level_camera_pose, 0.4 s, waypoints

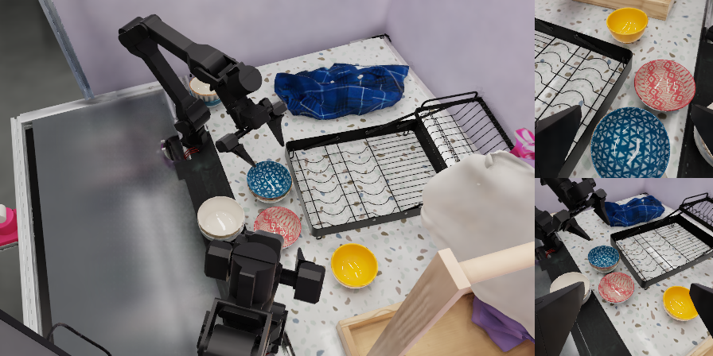R 11 708 335, 23 51 83, 97 -1 -26, 83. L -1 868 662, 51 66 -54, -76 5 -65, 86. Camera 1065, 0 83 56, 100 0 0
R503677334523551583597499474083 L500717416551566446424505435086

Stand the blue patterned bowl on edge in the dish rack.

R503677334522551583597499474083 L486737416539568437412508454086
